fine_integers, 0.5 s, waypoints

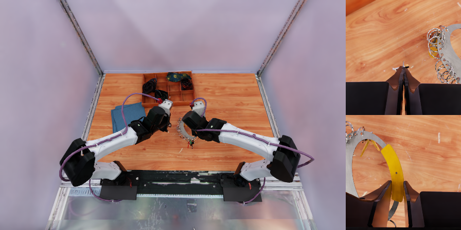R 233 -86 138, 68 7 -73, 18 -98 7, 18. L 269 61 129, 68 -45 -58, -48 -87 11, 2. Camera -167 19 944, 51 2 -86, 1 -100 -1
23265,-8579,13796,-29053,-3097,-11513,1797,26898,6101,12947,24790,-5663,12185,180

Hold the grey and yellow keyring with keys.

23723,-8635,14174,-28994,-2887,-11977,0,27689,5340,14264,24280,-5240,12829,0
